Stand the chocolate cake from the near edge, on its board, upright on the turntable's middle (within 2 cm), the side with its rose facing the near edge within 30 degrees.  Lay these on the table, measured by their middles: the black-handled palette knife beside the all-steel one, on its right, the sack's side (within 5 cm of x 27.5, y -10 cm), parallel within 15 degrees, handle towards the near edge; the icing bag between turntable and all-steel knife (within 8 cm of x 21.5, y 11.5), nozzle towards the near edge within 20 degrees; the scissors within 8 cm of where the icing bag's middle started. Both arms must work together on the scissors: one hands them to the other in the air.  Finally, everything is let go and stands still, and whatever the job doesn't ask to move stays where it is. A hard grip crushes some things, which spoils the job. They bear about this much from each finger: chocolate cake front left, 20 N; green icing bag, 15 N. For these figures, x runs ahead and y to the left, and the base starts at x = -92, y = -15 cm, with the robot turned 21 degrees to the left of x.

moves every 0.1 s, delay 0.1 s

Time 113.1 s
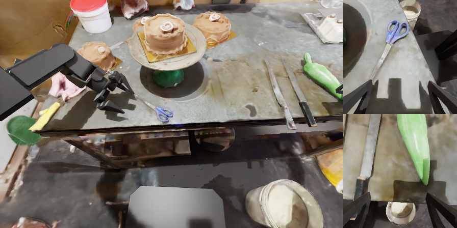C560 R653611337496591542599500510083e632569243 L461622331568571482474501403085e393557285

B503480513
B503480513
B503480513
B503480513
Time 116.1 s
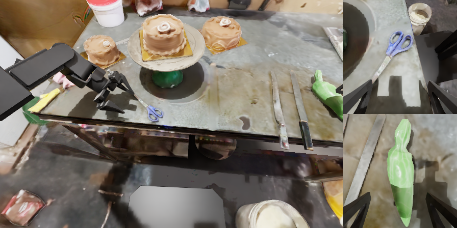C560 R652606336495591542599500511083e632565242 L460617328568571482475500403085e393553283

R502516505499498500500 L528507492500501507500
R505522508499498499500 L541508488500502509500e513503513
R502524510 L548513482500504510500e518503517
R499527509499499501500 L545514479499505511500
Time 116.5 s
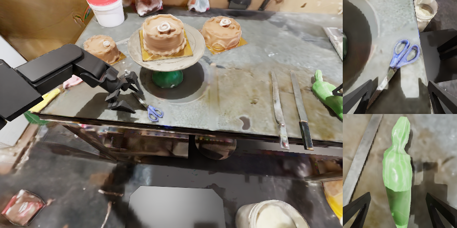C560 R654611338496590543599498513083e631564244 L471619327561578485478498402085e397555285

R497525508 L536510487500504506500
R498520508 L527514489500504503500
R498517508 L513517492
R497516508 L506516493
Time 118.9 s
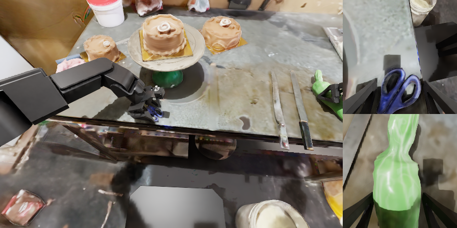C560 R653624343494591542599499514063e628563253 L485627322553583483474496403066e405559290

L498499500500499500489
L498499501500499500489
L499499500500500500489
hold
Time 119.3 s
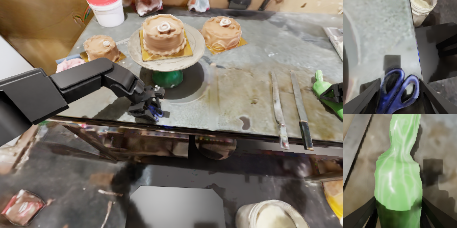C560 R653624343494591542599499514052e628563253 L486627322553583483475496403061e405559290

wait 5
R500493501 L499495496
R500486500 L498490492
R499471501 L496479482
R499458503 L496470474
R494457504504501499500 L498465470500500498490
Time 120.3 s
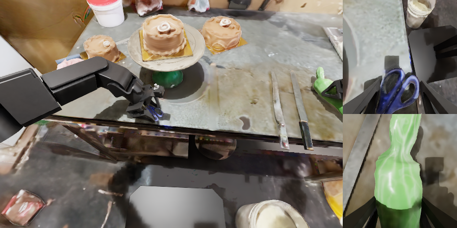C560 R651618343493592539599501515052e628564252 L485620318554583483476495403061e401557288

R487466502503502498500 L503463470499499495490
R465482504502501499500 L510462479495494489490
R449490507502502500500 L516460487491490482490
R432496511503500501500 L519465499489486479490
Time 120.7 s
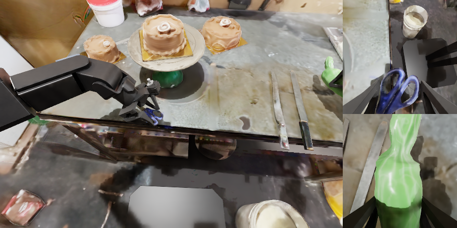C560 R646607344498592540600499507052e627567249 L488605308564574481483490402061e393553282

R428497511503500500500 L521470504487483477490
R433494509503502499500 L523474508486482476490e500522484
R433494509503502499500e482517506 L522475509486483475490e503526484
R431496508503502500500e482513509 L525474509486482474490
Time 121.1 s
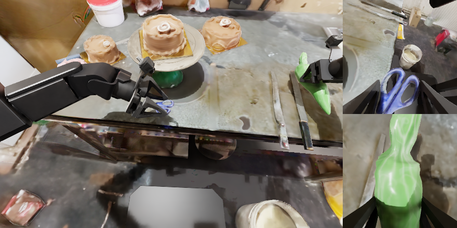C560 R621607349500591541600500500052e617578251 L497591310589544488501473404061e391558277

R431498506501500499500 L529473508486483474490
R429499507501501500500 L533470505486485473490
R429499508502501501500 L533470505486485473490
R432497508502501501500e472509520 L532469506487484473490
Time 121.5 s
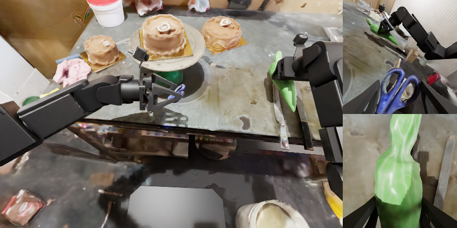C560 R597609352503592540600499493052e608584257 L506581315599509509513449415061e394569271

R437493510502502500500e474504523 L531468505486484473490
R453498510503500499500 L532467503486485472490
R462507508503500501500 L531465504487484471490e547548484
R480520502 L531466504487484471490e556549482
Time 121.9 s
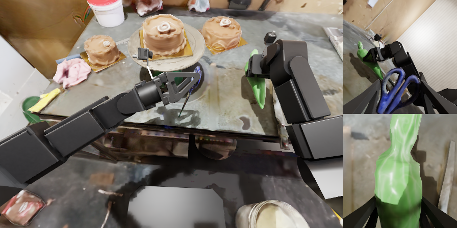C560 R576610356505591542599500489052e598588264 L516570320591479537511428432061e405583266

R490528499e498502498 L530465505486484471490
R499532496e504501495 L527467505487486474490
R502532495 L524468505489487475490
R506527495 L518477503492490482490
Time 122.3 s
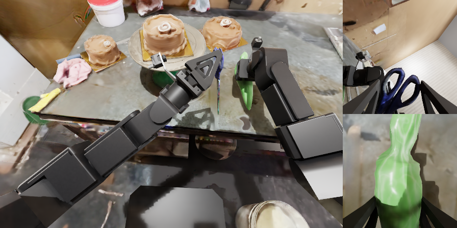C560 R570616358504590544599500490052e594589265 L526559323567460563497414449061e426598259

R505523494 L514485501494494488490e541515489
R502514495498500501528 L505492501497497494490e521508492
R501508496499500501528 L502495501499498496490
R501506496499500500517 L500497500
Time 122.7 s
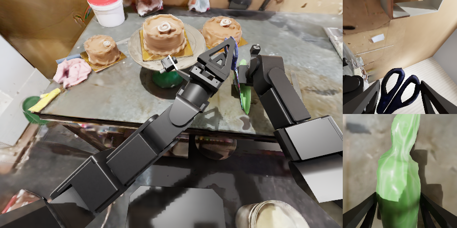C560 R572622358505590543599500489070e594590264 L530554323557457570488411456061e439604256

R501506495 L501498501
R501506496 L501498500
R501506496 L501498501
R501505496 L502498500
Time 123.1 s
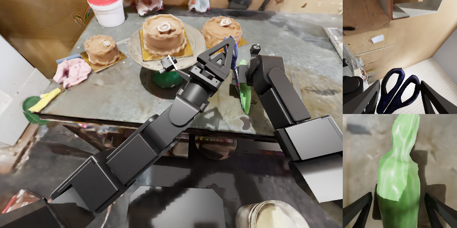C560 R572622358505590543599500489078e594590264 L530554323556457571488411455061e439604256

R500505496
R500503498
hold
hold
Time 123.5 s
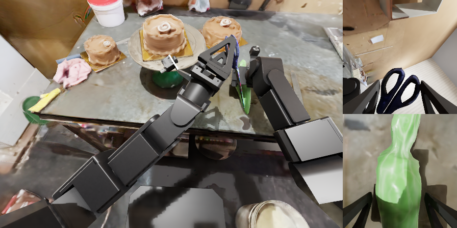C560 R572623357505590542599500489078e594590263 L530553323556456571487411455061e440604255

hold
R500494497
R500487494
R500470488
R501457483
R499451479507496505466
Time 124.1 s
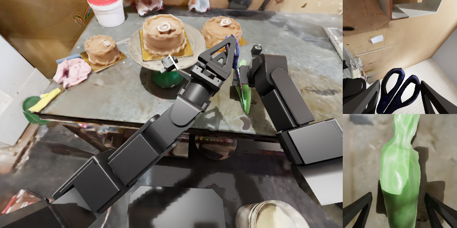C560 R571618352504592539599501489078e597590262 L530553323555456571487411455061e440604255

R496453475510494510466e531492479
R499463466512491518479e538495461
R500467464515486521500
R501476461515488525500
